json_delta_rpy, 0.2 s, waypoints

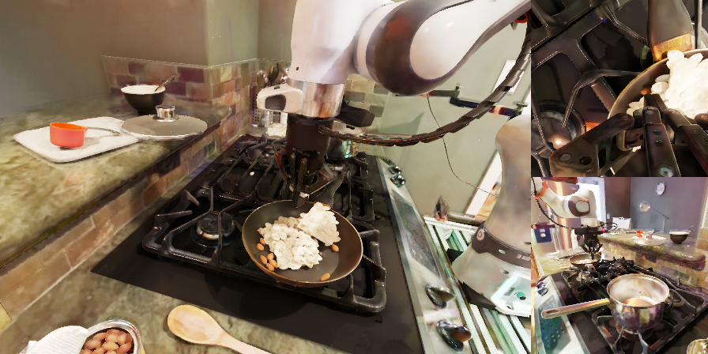R 458 168 119, 0 0 -100, -85 52 0, 4. Camera 410 584 387, 24 -85 -48, -95 -30 6

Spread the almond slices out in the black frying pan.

{"arm": {"position": {"x": -2.5, "y": -1.9, "z": -15.0}, "rotation": {"roll": 0.0, "pitch": 0.1, "yaw": 0.3}, "grip": 0.05}}
